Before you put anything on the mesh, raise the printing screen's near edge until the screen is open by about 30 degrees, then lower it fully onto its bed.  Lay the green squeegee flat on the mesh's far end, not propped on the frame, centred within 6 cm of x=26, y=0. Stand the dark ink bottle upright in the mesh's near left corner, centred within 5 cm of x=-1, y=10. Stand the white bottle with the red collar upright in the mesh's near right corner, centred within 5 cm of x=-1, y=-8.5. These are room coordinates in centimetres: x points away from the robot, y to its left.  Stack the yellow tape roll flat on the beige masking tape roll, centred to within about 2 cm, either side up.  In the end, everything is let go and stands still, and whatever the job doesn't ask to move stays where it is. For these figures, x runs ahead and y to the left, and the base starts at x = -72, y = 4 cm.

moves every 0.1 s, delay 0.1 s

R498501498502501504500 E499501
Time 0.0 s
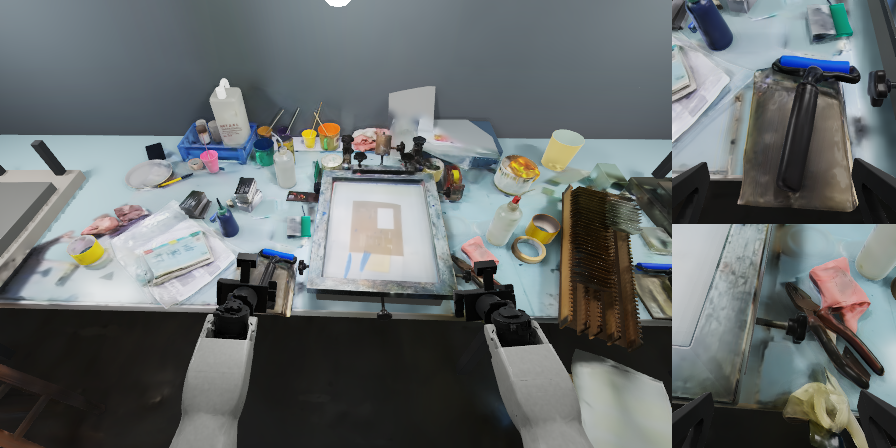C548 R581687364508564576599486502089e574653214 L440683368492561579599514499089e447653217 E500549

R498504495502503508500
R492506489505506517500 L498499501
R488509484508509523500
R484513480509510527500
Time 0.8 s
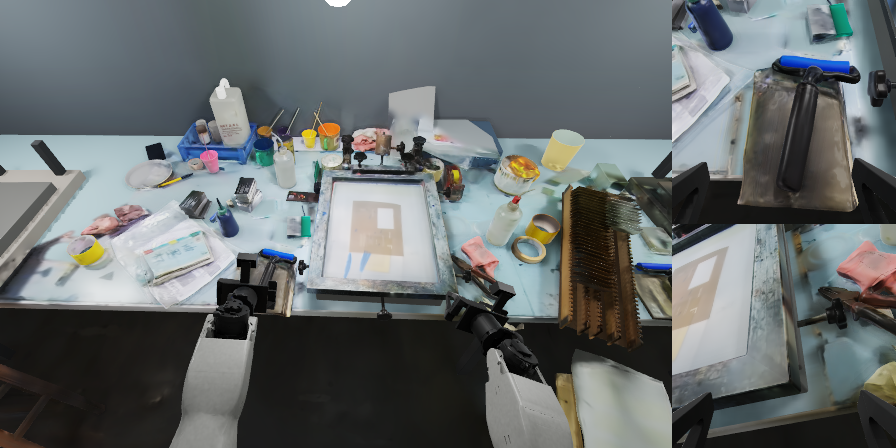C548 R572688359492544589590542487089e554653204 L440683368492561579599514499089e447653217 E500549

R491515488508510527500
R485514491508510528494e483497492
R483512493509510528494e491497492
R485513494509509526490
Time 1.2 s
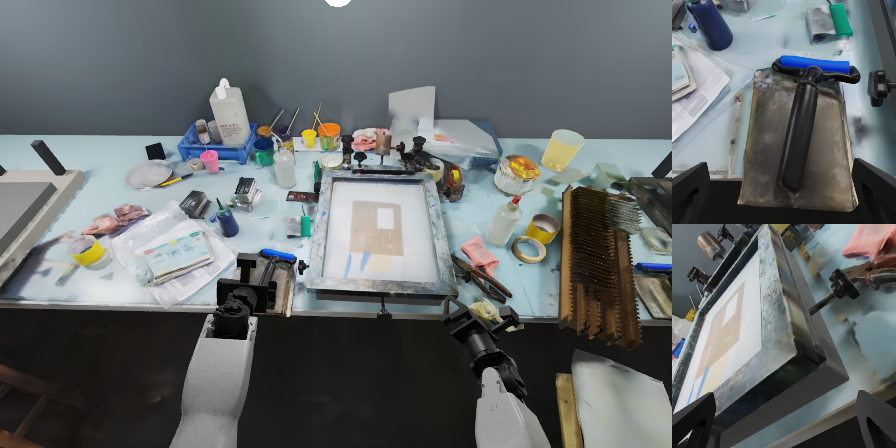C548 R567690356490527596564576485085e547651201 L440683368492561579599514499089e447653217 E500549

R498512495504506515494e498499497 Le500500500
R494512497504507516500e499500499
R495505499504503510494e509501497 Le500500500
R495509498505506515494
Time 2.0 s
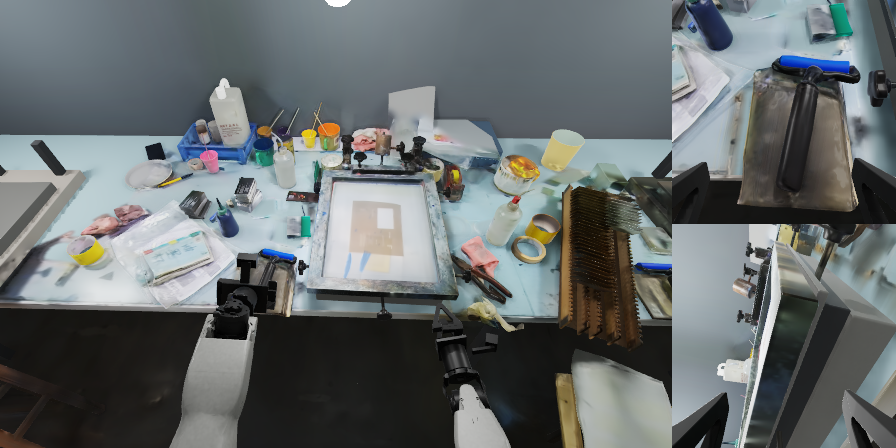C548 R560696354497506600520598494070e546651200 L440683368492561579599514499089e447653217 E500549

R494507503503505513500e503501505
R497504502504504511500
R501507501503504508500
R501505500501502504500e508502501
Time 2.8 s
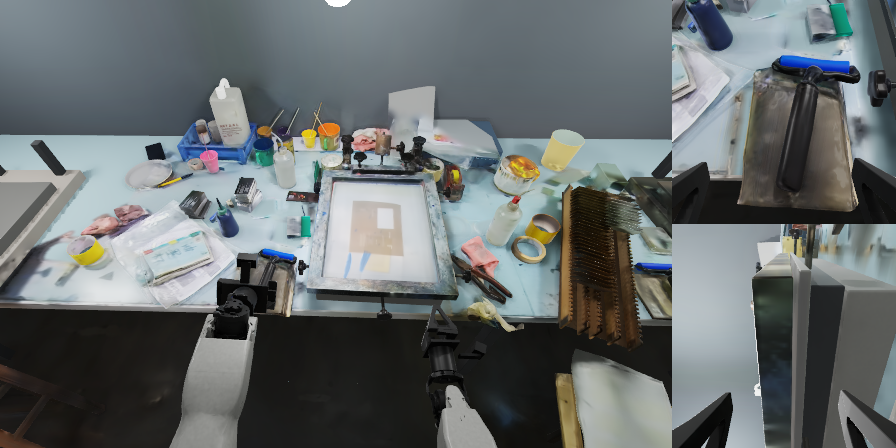C548 R557698355503499600499600501066e547652203 L440683368492561579599514499089e447653217 E500549

R503503499
R503502499
R502501499
hold
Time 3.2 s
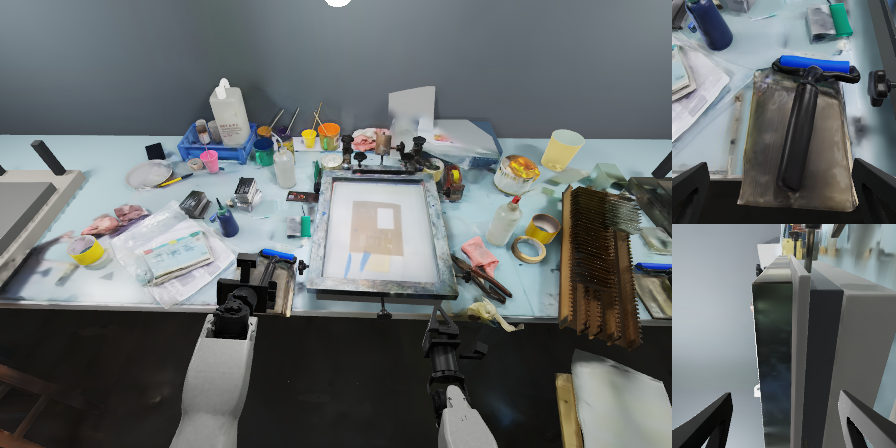C548 R557698355504499600500600501066e547652203 L440683368492561579599514499089e447653217 E500549

hold
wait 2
R500497509
R500494518500501500500
R501493527e516504521
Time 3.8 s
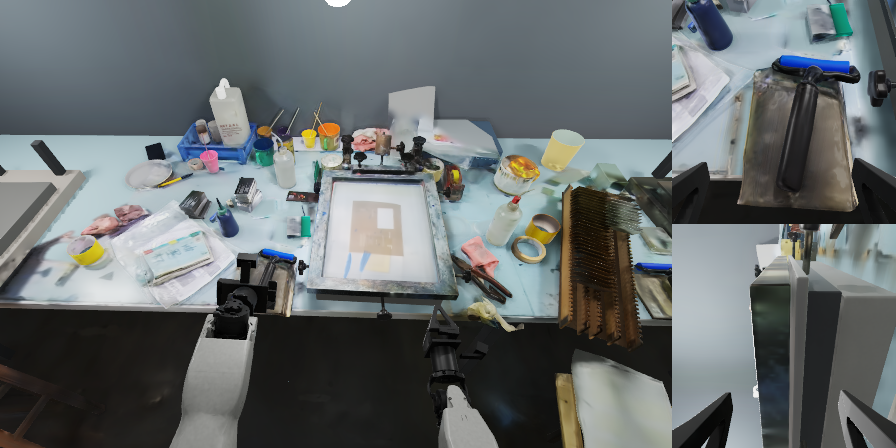C548 R558698356504500600500600500066e548652204 L440683368492561579599514499089e447653217 E500549

R501491533e522505526
R504493526
R504497517
R501499507500501500460
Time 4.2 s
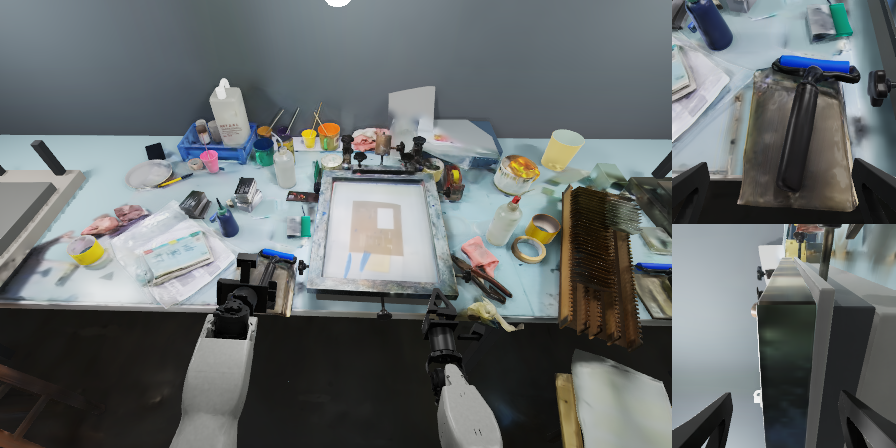C548 R559695367505499600501600501066e553653212 L440683368492561579599514499089e447653217 E500549

R498503501499500500460e508501501
R497503499499500501460e508501499
R497501499500499500471
R499501499500499500474
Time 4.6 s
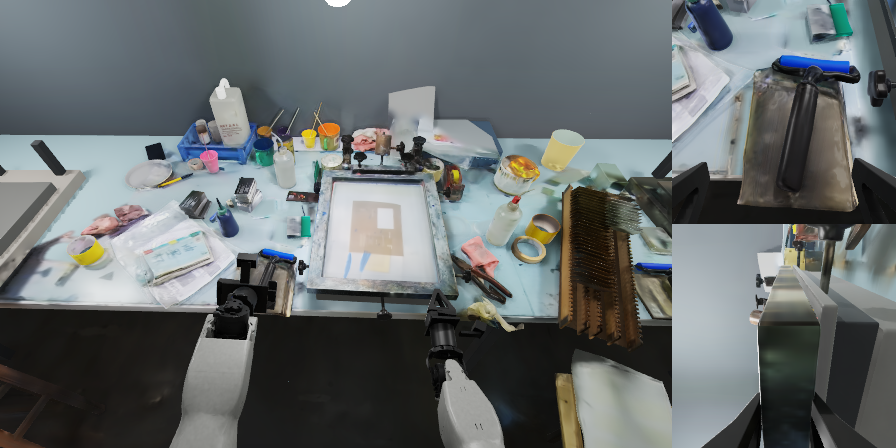C548 R560695368507500600501600500028e555653214 L440683368492561579599514499089e447653217 E500549

R498501499500500501474
R497501499500499501474
R498494499499499500490
R499487499497500500490
R499471499494500501490
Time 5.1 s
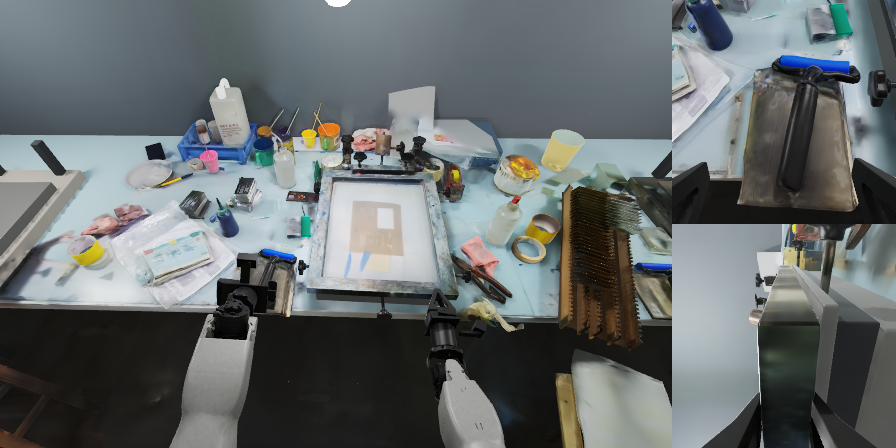C548 R560694368507501600501600499028e555653213 L440683368492561579599514499089e447653217 E500549

R499460500492500501490e515500483
R499451501490500501490e519501486
R500447503490499501490
R501445506490500501490
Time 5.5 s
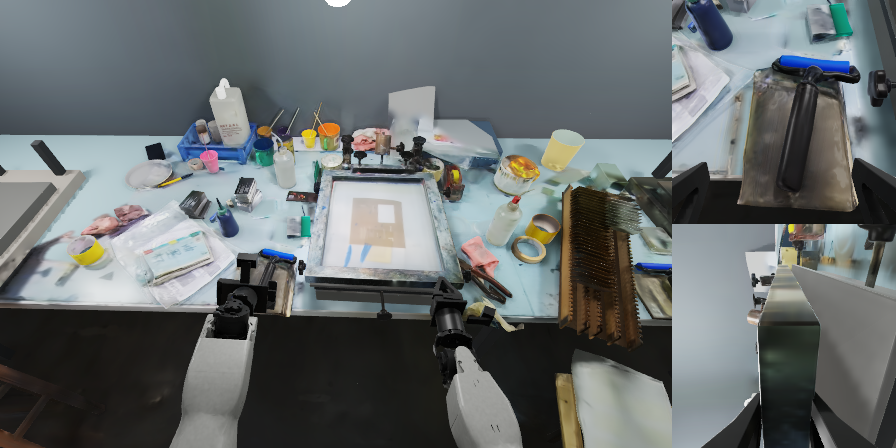C548 R560679369507514599500599486028e560654208 L440683368492561579599514499089e447653217 E500549

R501445508491501501490
R500444511491501501490
R500444513491500501490e511501525
R500443516490500501490e512501534
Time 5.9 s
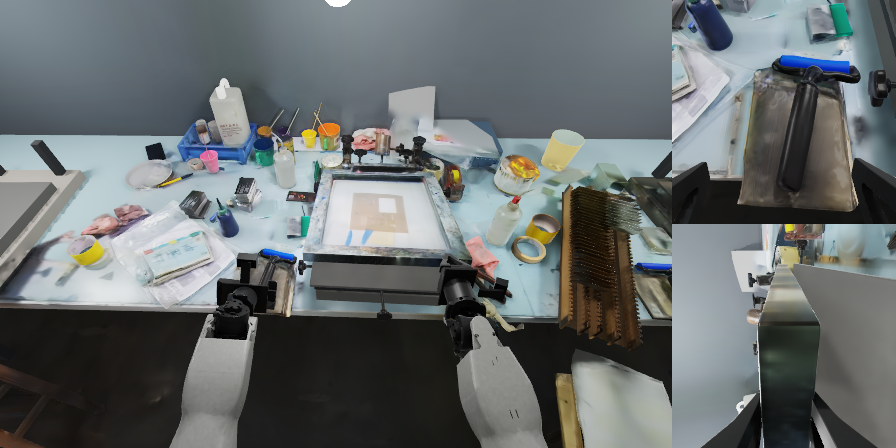C548 R561660372506530595499596470028e561654213 L440683368492561579599514499089e447653217 E500549

R500442519490500501490
R501445520491501501490
R501448520492501501490
R501458518494501501490
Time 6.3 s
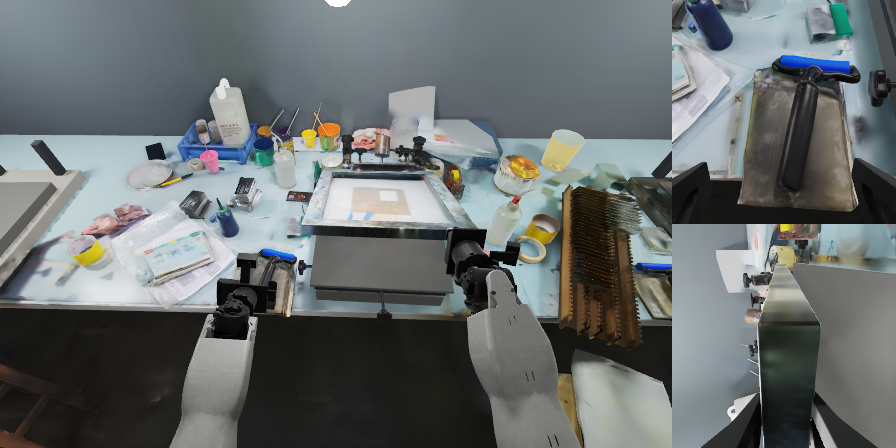C548 R561642378506545589498590455028e564653226 L440683368492561579599514499089e447653217 E500549

R501465516496501501490
R501476511e508496523
R501482508500501500490e509497516
R500488504
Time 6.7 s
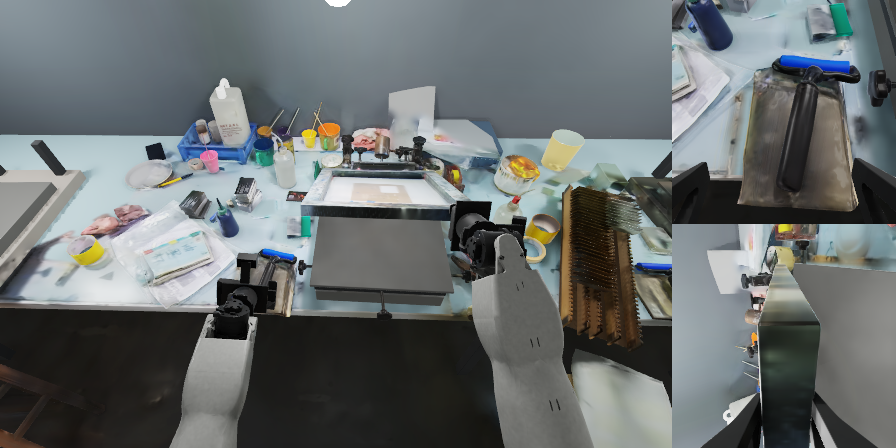C548 R561633382505551586497586449028e565652237 L440683368492561579599514499089e447653217 E500549

R501490503
R500492503
R500493503
R500492502
R500493502
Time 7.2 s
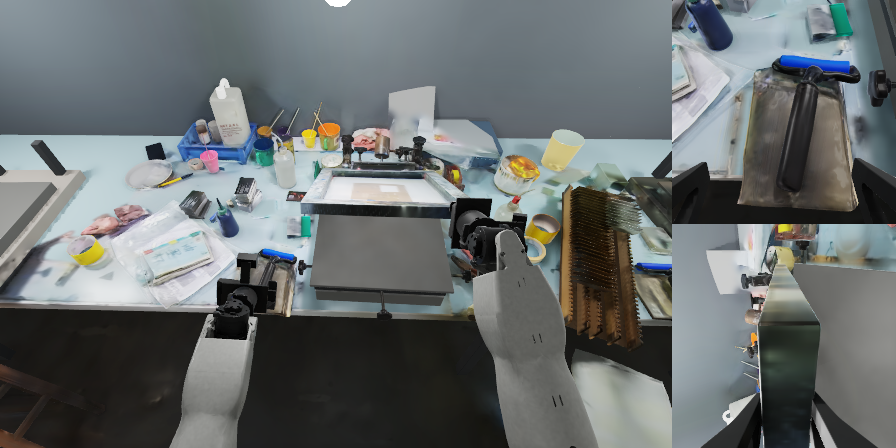C548 R561633383505552585497585448028e566651239 L440683368492561579599514499089e447653217 E500549

R500494502
R500495502
R500496501
R501497501
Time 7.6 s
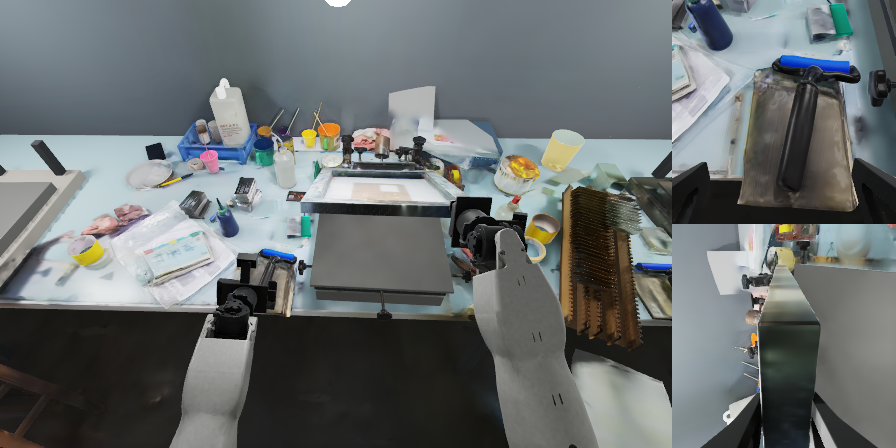C548 R561632383506552585497585448028e566651239 L440683368492561579599514499089e447653217 E500549

R500497501
R501497501
R501497500
R500498500
hold
R500505497502500500490
R500511493503500500490
R500528485506500500490
R499542479508500500490
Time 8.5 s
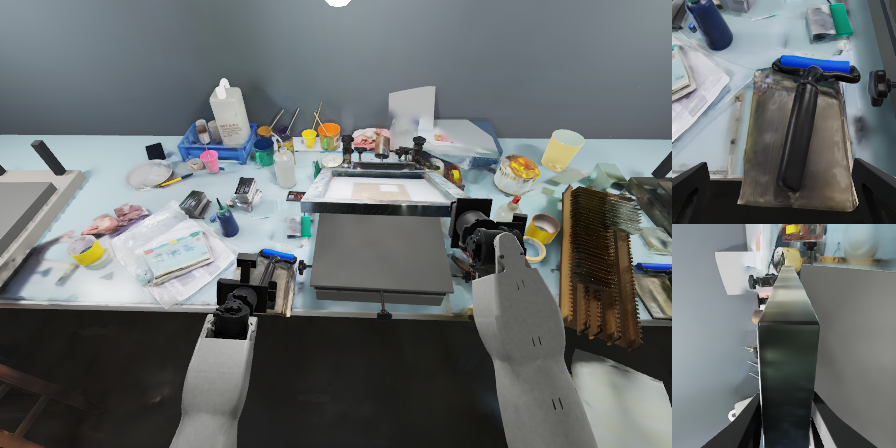C548 R561632383506547588497588453028e566652236 L440683368492561579599514499089e447653217 E500549

R498555475508500500490
R498565472506500499490
R498568475506500499490
R498570476506499499490
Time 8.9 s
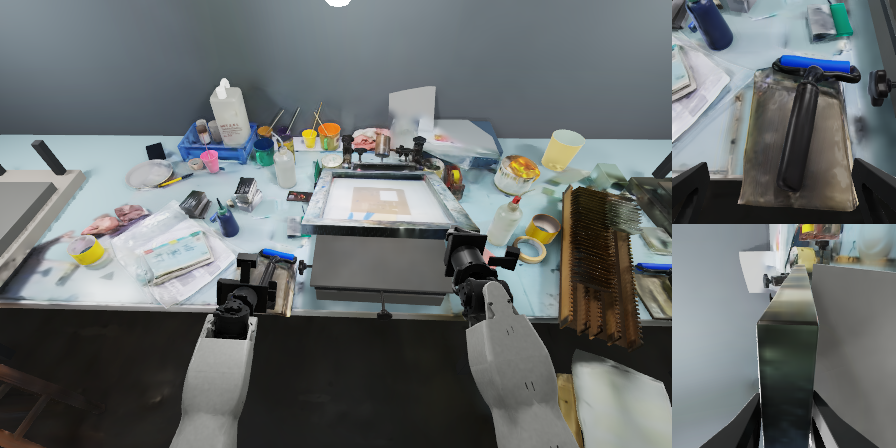C548 R561646376506530595498595470029e566654219 L440683368492561579599514499089e447653217 E500549

R498572479505499500490
R498572481505499500490
R496571484505499499490
R495569487505499499490
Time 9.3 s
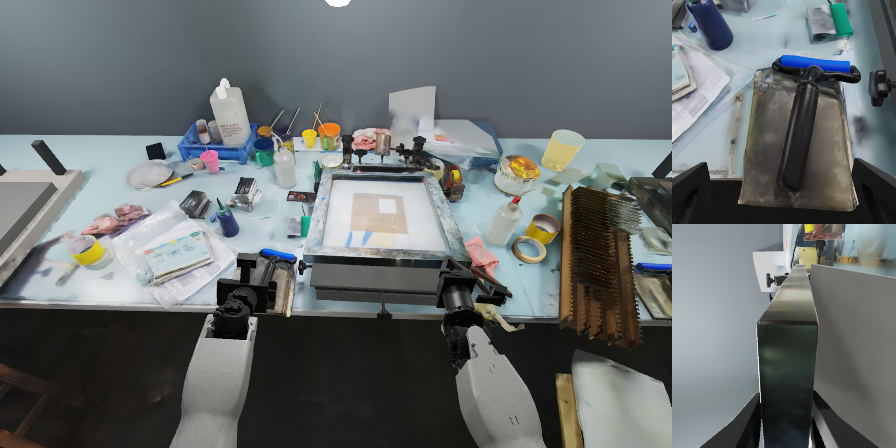C548 R561666370507514599499599486029e565654209 L440683368492561579599514499089e447653217 E500549

R495564490503499500490
R496559492502498500490
R496551494500498500490
R495543496499498501490
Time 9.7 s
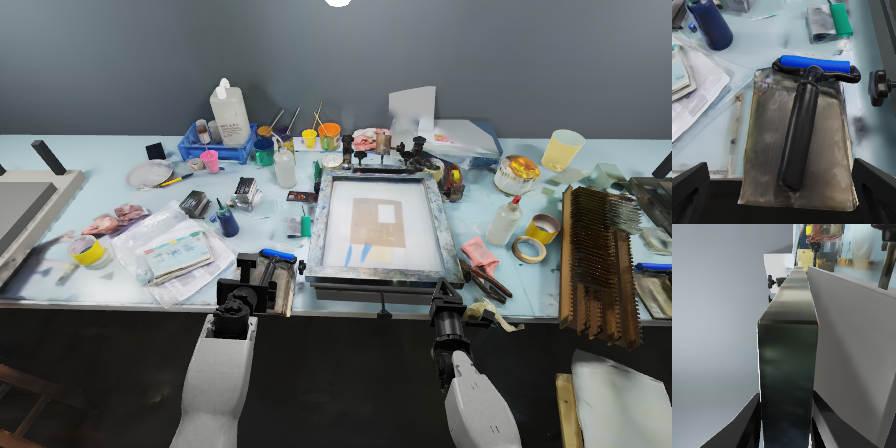C548 R560683368508501600500600498029e563654209 L440683368492561579599514499089e447653217 E500549

R495535496498498501490
R494529497497498501490e504500505
R495527497497498501490e506500505
R498526498497498501490
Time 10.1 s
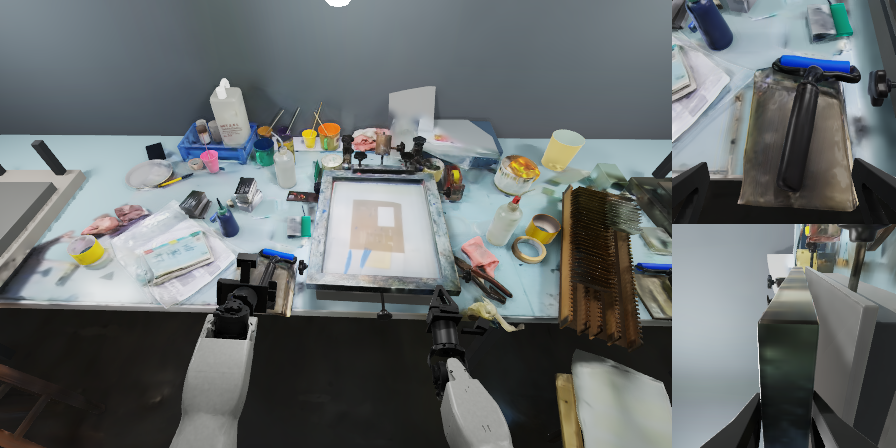C548 R560690368508497600501600503029e562654212 L440683368492561579599514499089e447653217 E500549

R498525498496498500490
R497525498496498501490
R497525498495498501490
R496524498495498501490
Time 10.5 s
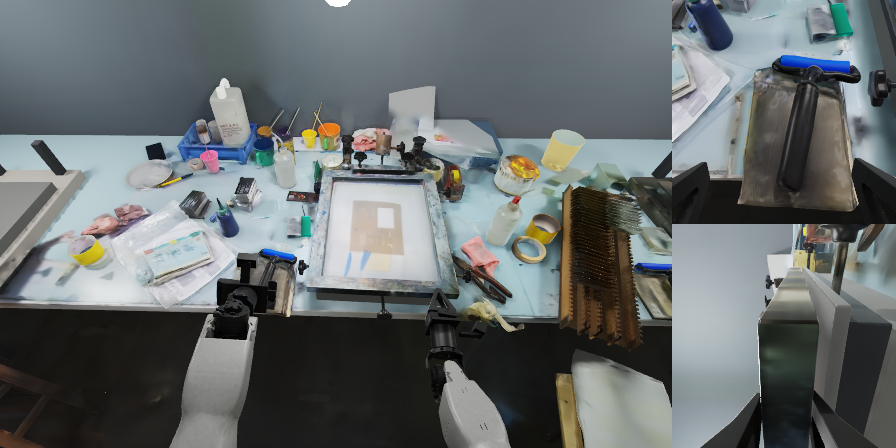C548 R560694368508495600501600505028e563654214 L440683368492561579599514499089e447653217 E500549

R497521498495498501531
R497517498495498501531
R497516497495498501527
R497517494496498501507
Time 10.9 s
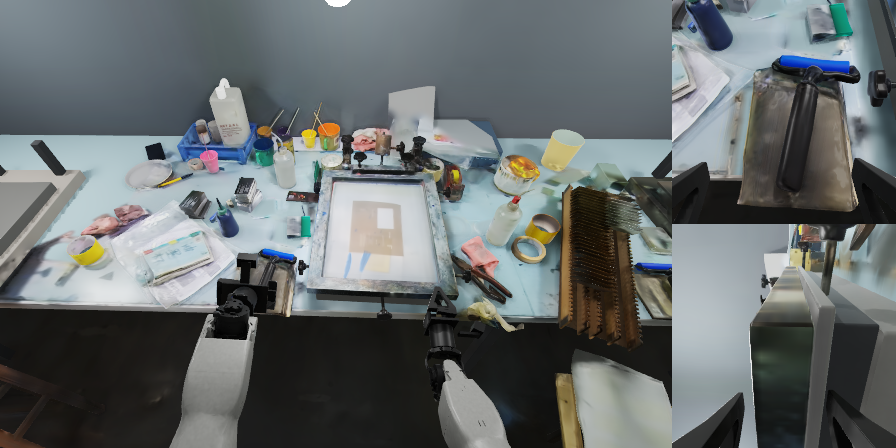C548 R560696369508496600501600504054e563654216 L440683368492561579599514499089e447653217 E500549

R497519493495498501500
R497518493495498500500
R498513494496499500500
R500508496
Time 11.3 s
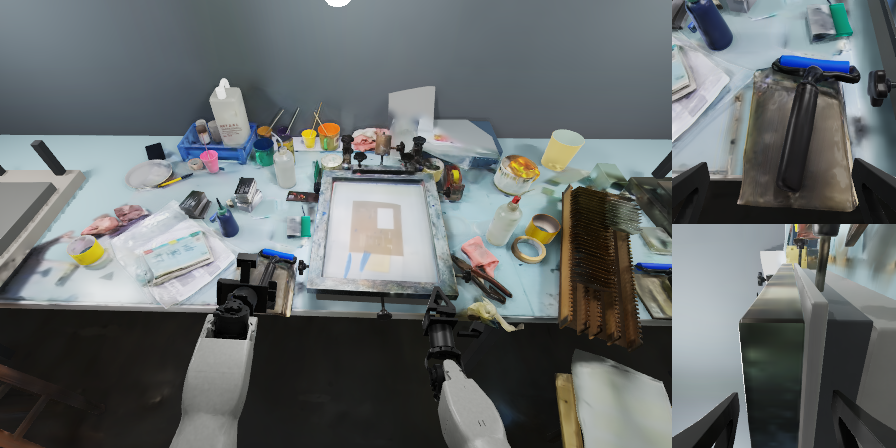C548 R560697369506498600501600502057e563654216 L440683368492561579599514499089e447653217 E500549

R499505497
R499504498
R500503498
hold
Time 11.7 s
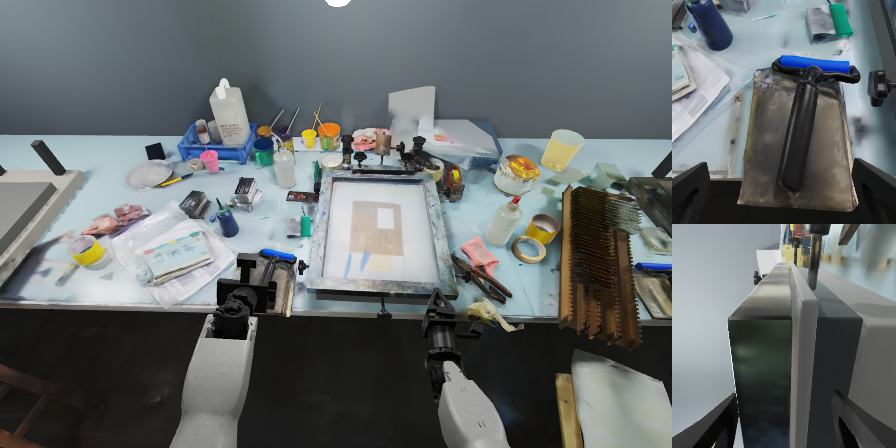C548 R560699368506499600500600501057e563654216 L440683368492561579599514499089e447653217 E500549

hold
hold
hold
R499497491501500500505 L498500498
R499495481500500500505 L496501497
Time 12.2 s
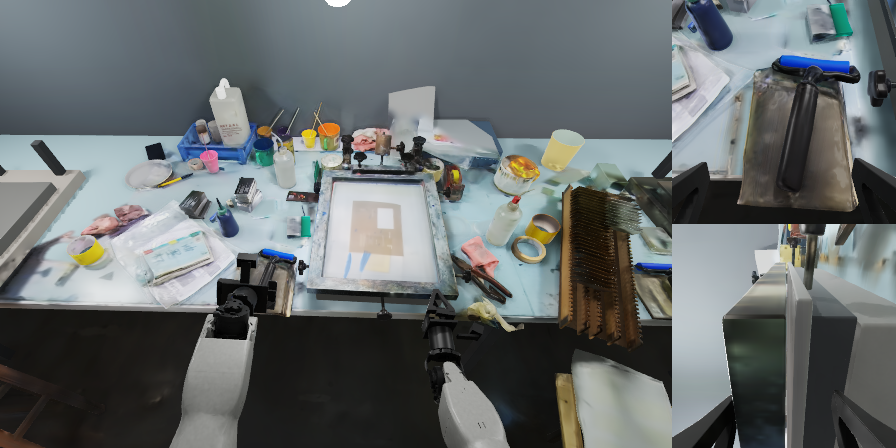C548 R559699368506499600500600501058e563654214 L440683368492561579599514499089e447653217 E500549

R503493464499500496510 L489501495502500499500
R509492453498500492508 L483502492503500498500
R526493462495500482508 L476505487504499498500
R539496476493499474505 L473506485505499498500
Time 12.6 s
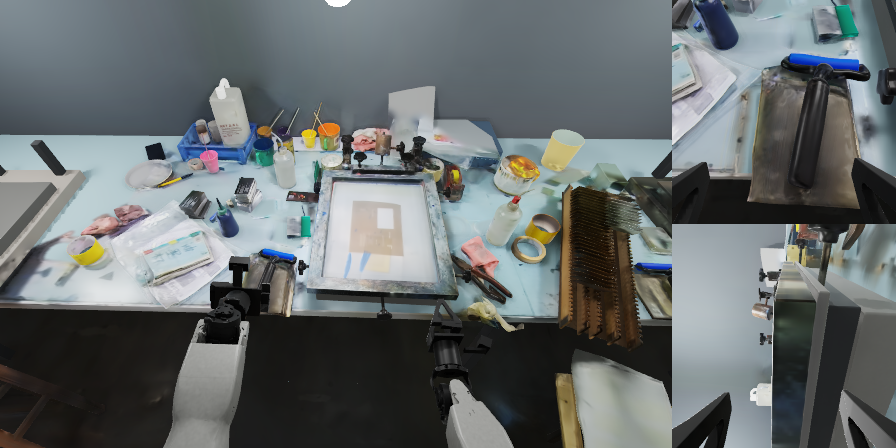C548 R560695355505501600508600499068e567653202 L435683366493559581599512500089e445653214 E500549

R547490488494498470506 L470507483505500497500
R551484494496498470500 L467507481505500497500
R548484493496498470506 L464507481505500498500
R545488491494498471500e542488489 L466508481505500498500
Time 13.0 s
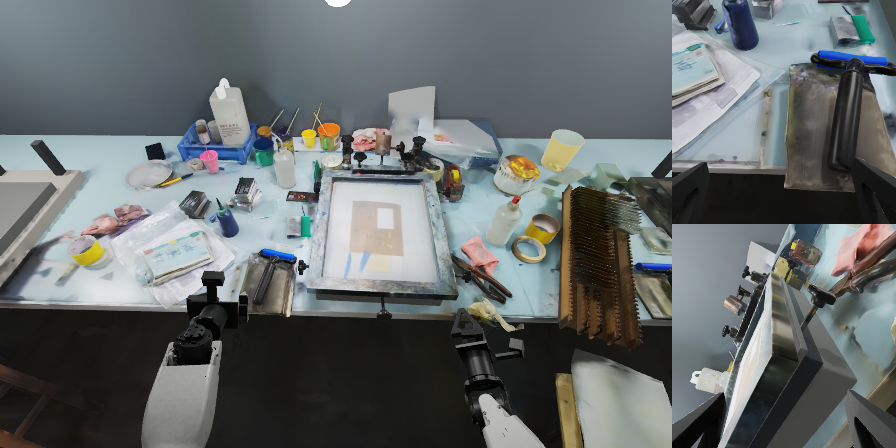C548 R576693350504509599547588490074e584650194 L423685360495552585600508501089e440652207 E500549

R544491488493498471506e540486488 L468508481505500497500
R543492488494498471500 L467509481505499497500
R542490490494497471506 L468509482505499497500
R544489490494498471500 L470508483504500497500
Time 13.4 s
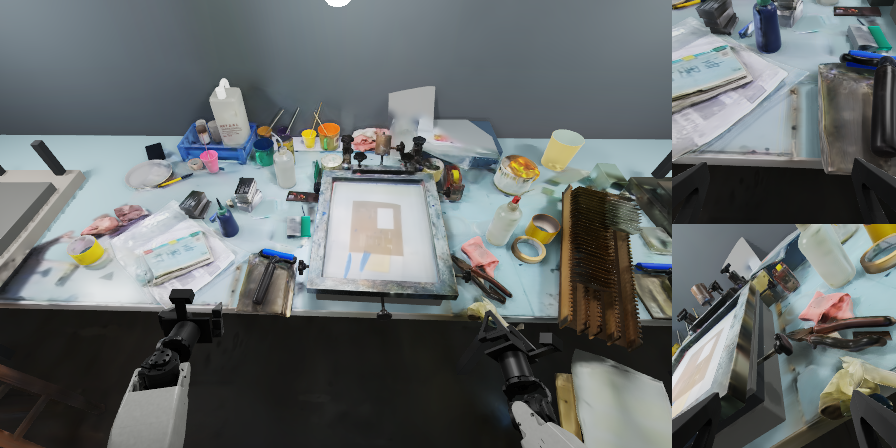C548 R594689346508516598578560484081e601644190 L409686354496544589600504502089e436651200 E500549

R542489490494497471506 L474507485504500498500
R542491490493497471500 L476505487504500498500
R538492491494497474505 L482505490503500498500
R534492492495498477500e526483495 L486504492
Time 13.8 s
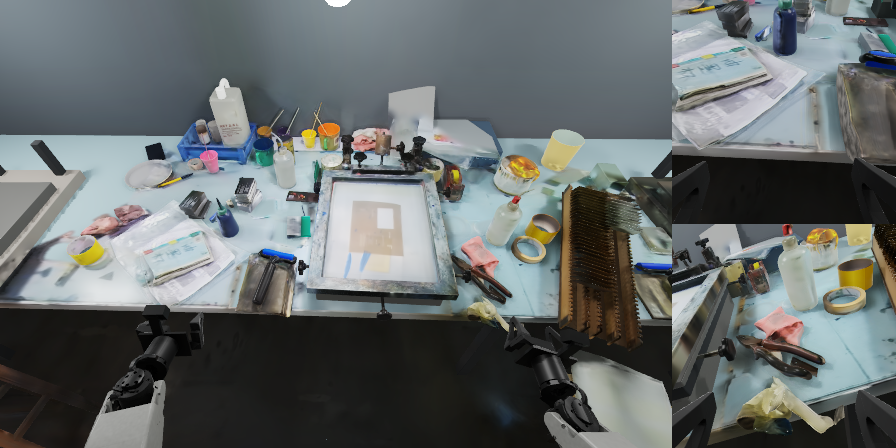C548 R610687342513521597596522482087e616637188 L399689349497539592600501503089e433649197 E500549

R523494494496498484500e515489496 L492502495501500499500
R513496496498499491500 L495501496
R504498498499499496500 L497501498
L499501499
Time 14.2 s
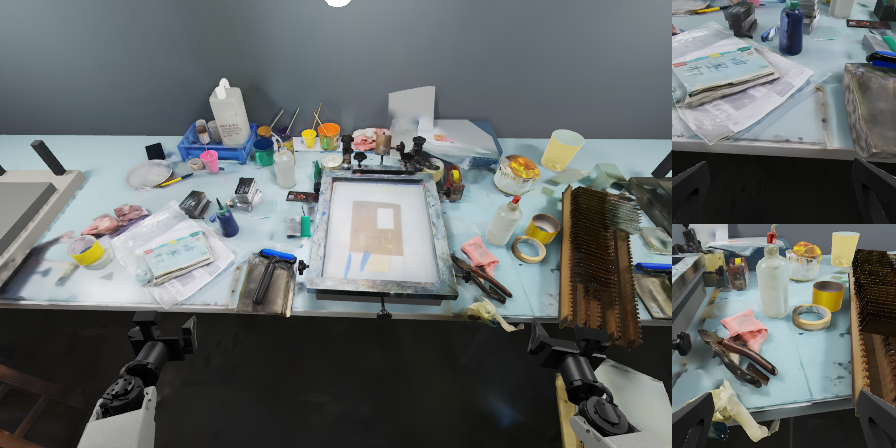C548 R620684340517522596598501483089e623632187 L396689347498538593600500503089e432649196 E500549

hold
hold
B505499499
B510499499
B515498500
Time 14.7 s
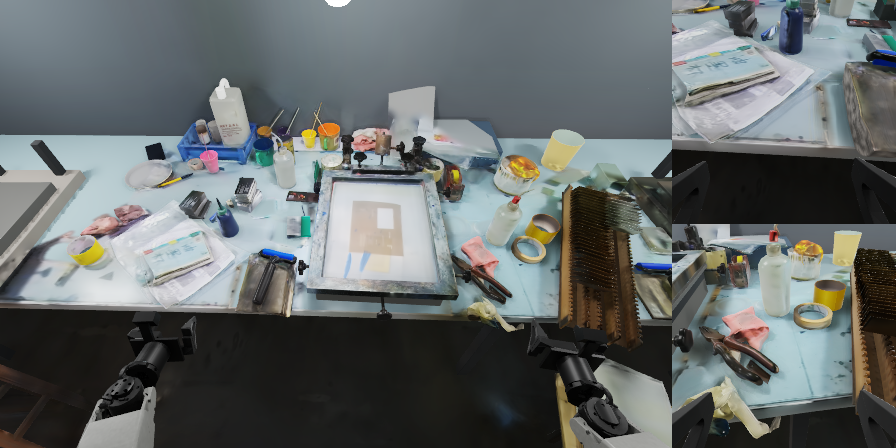C548 R620684340516523596599501483089e623632188 L396690347498538592600499503089e432649196 E500549

B518497500
B519497500
B519496500
B519496500
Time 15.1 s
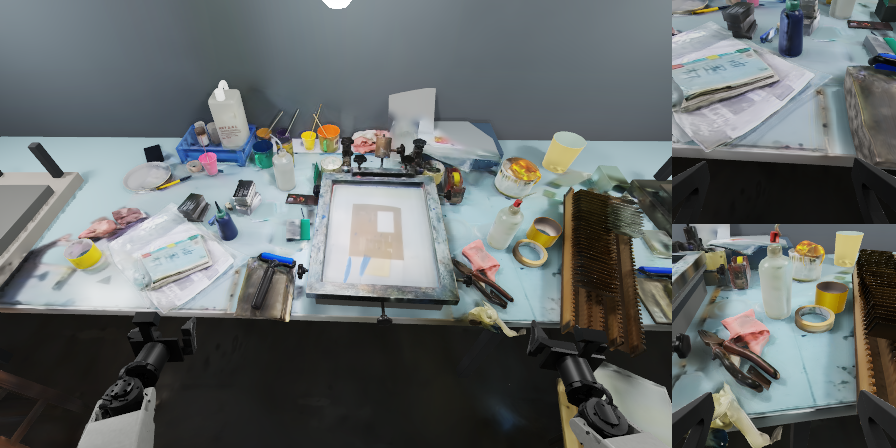C548 R624684339514523596599501485089e630631186 L400689342496538592600499504089e438649191 E500549

B519496500
B519496500
B519497500
B520497500
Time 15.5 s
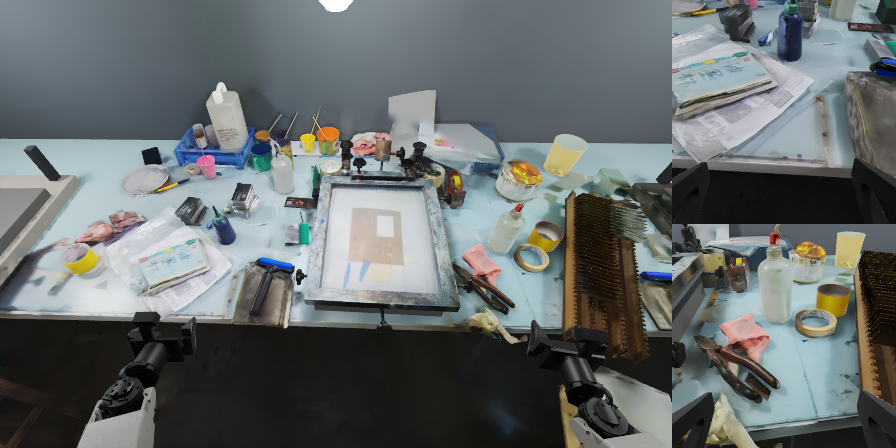C548 R621681331516523596599501483089e625629179 L397687339498538593600499502089e433646188 E500549

B520497500
B520496500
B520496500
B519496500
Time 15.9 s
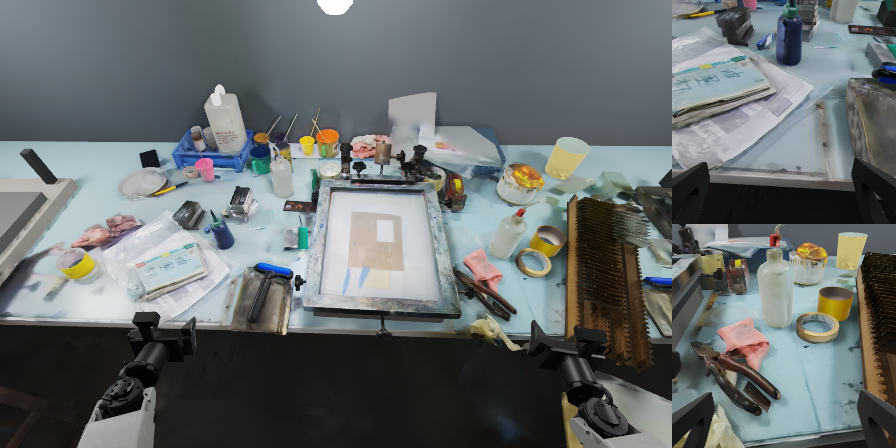C548 R621686335516523596599501484089e625634182 L397692341498538592600499503089e433651190 E500549

B519496500
B519496500
B519496500
B519496500
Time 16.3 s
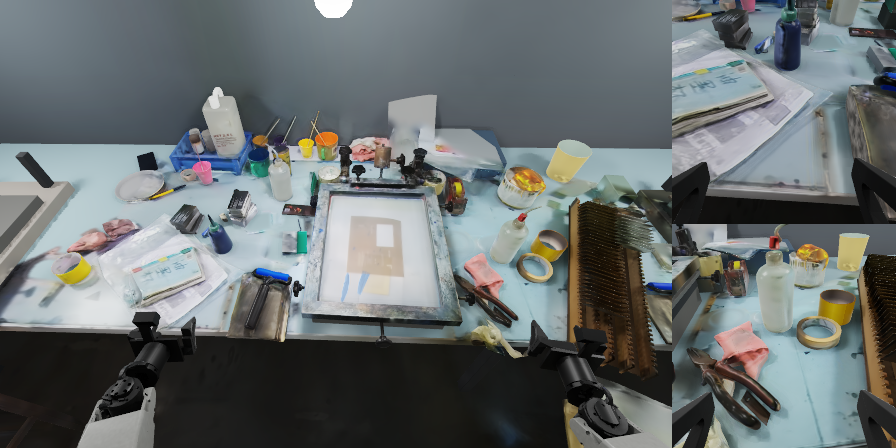C548 R623683335516523596599501483089e627630183 L399688343498538593600499502089e435648192 E500549

B519496500
B519496500
B519496500
B520496500
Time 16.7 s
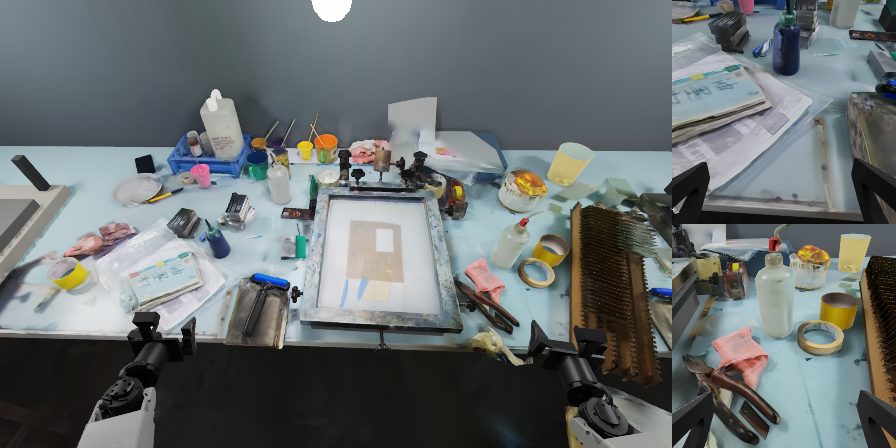C548 R627685339515523596599501484089e632633186 L403691344497538592600499503089e440651194 E500549

B520496500
B520497500
B520497500
B519497500
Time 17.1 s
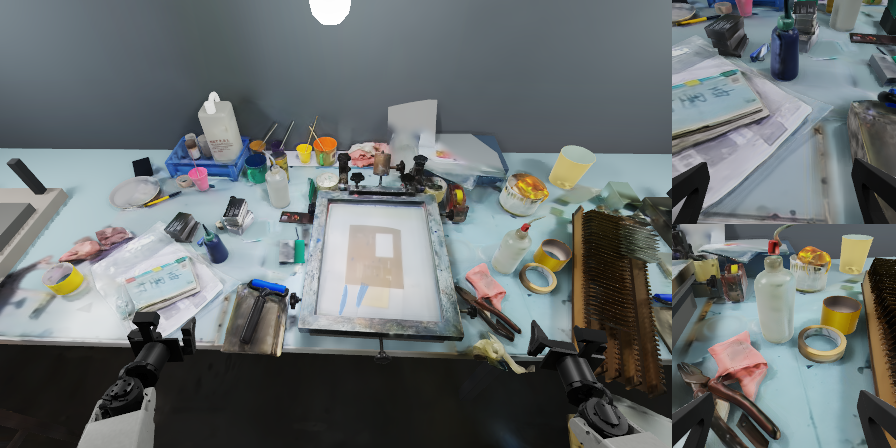C548 R622684338516523596599501483089e626632186 L398690346498538593600499502089e434650195 E500549

B519496500
B519496500
B519496500
B519496500
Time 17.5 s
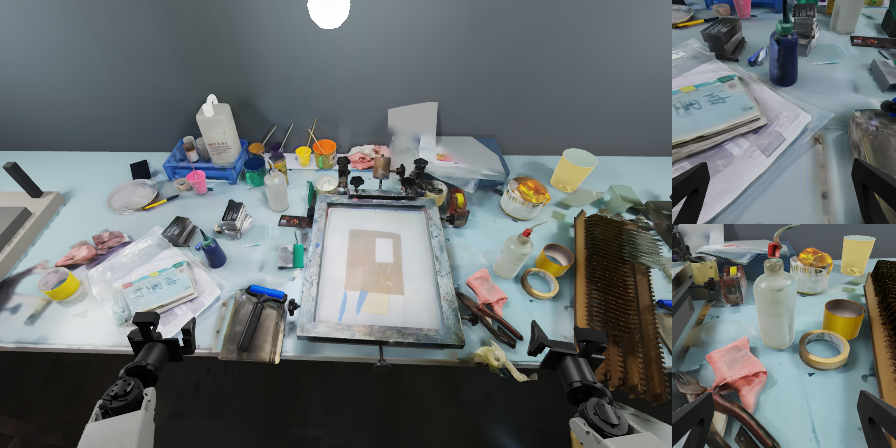C548 R625684336516523596599501483089e629632183 L401690343498538593600499503089e438649192 E500549

B519496500
B519496500
B520496500
B520496500
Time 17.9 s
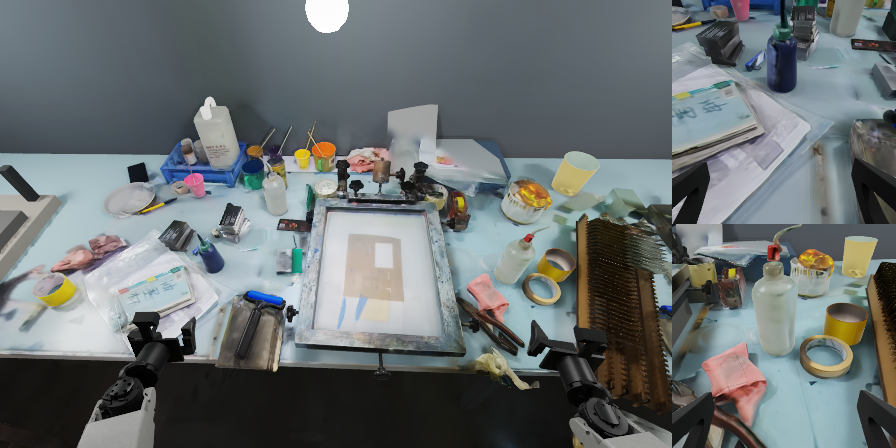C548 R627682340516523596599501484089e632630187 L403688346497538592600499503089e440647195 E500549

B520496500
B520496500
B519496500
B519497500
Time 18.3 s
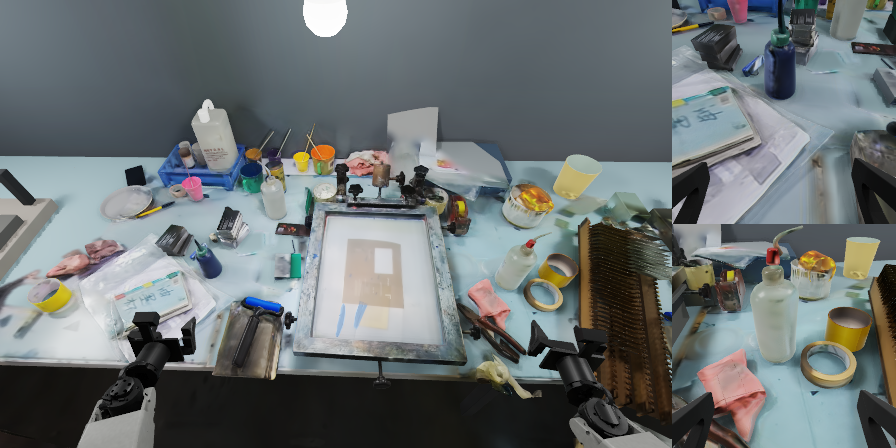C548 R619683339516523596599501484089e624631186 L395689345497538592600499503089e432648194 E500549

B519497500
B519497500
B519496500
B519496500
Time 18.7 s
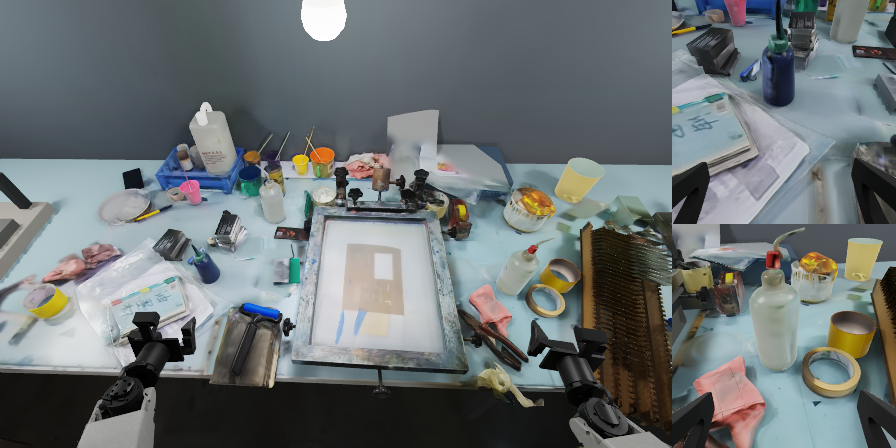C548 R623685336516523596599500483089e627633183 L399691343498538593600499503089e436651192 E500549

B520496500
B520496500
B520496500
B520496500
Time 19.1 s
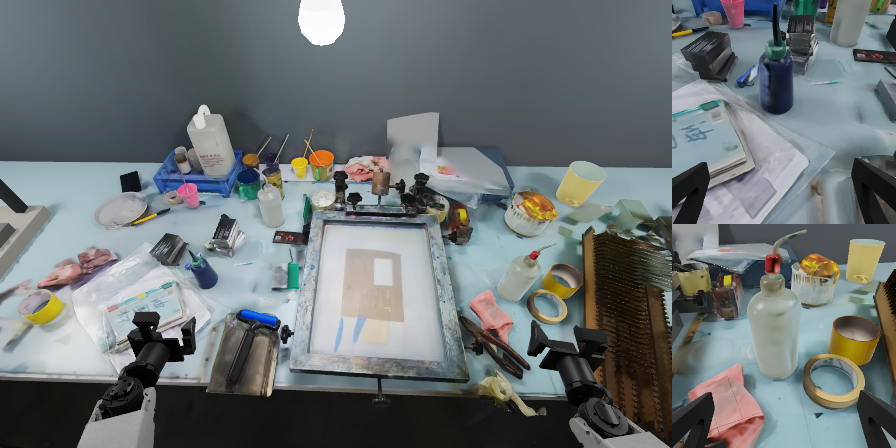C548 R624681335516523596599500483089e627628182 L400686342498538593600499502089e436646191 E500549

B519496500
B519496500
B519496500
B519496500
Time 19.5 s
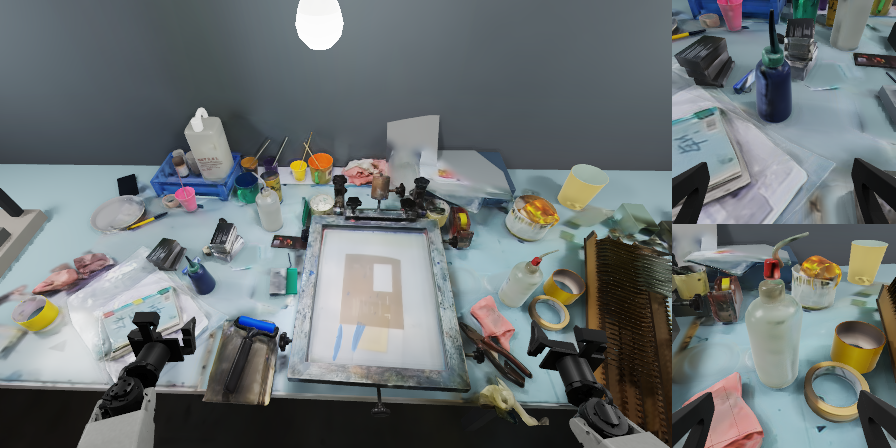C548 R628685334515523596599500484089e633633182 L404691340497538592600499503089e441651189 E500549

B519496500
B519497500
B519497500
B520497500
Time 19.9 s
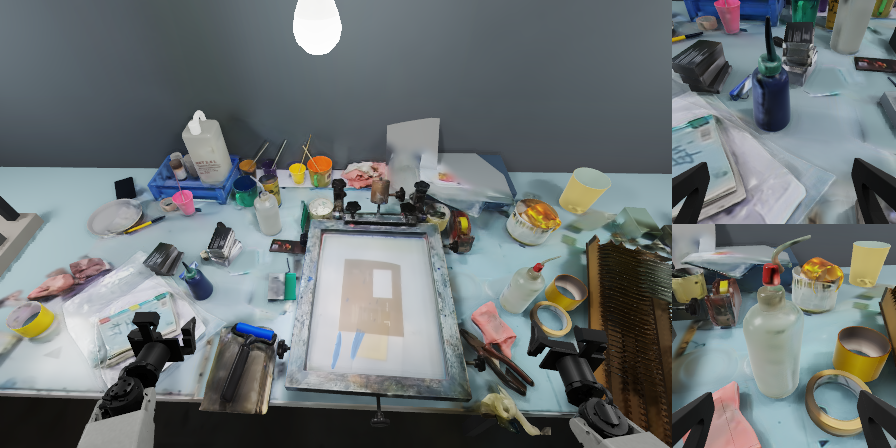C548 R623684337516523596599500484089e628632184 L399690343498538592600499503089e436649192 E500549

B520496500
B520496500
B520496500
B519496500
